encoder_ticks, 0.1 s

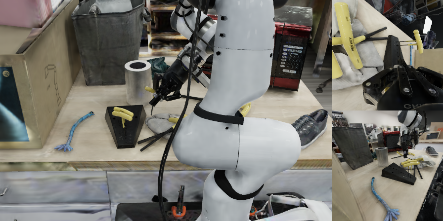R joints -6 16 6 -120 41 99 -37, 443 167 102, -44 66 -61, -6 66 75, 4. Camera -546 159 687, 85 -3 -53, -3 -100 0
1978,2235,2121,680,2510,3179,1631,4

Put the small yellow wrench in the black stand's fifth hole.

1968,2205,2139,661,2526,3175,1460,0
